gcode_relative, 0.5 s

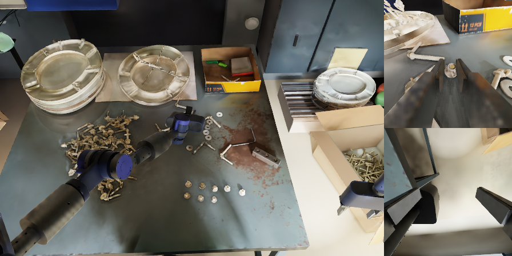R 420 -464 117, 1 1 -100, 1 -100 -1, 90. L 887 154 25, 88 -8 -46, -9 -100 0, 18. Camera -71 23 1086, 63 9 -77, 13 -99 0

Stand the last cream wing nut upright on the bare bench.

T2 G91 G1 X-2.5 Y-1.0 Z8.9 A0.0 B0.0 C0.0 S14.9
